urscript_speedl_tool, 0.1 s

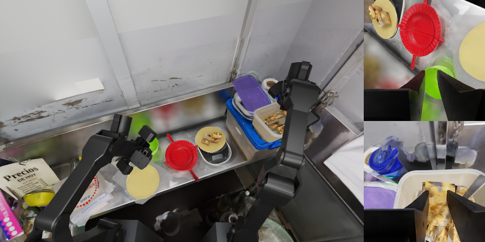R 417 511 456, 53 74 41, 45 15 -88, 19. L -154 617 334, 38 85 37, -59 53 -61, 15. Camera 814, -2 79 62, 100 3 0

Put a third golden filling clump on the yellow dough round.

speedl(in_tool([-0.145, -0.075, -0.204, 0.32, -0.06, -0.31]), a=5) # right
rq_move(216) # right
speedl(in_tool([0.000, 0.000, 0.000, 0.00, 0.00, 0.00]), a=5) # left
rq_move(205) # left
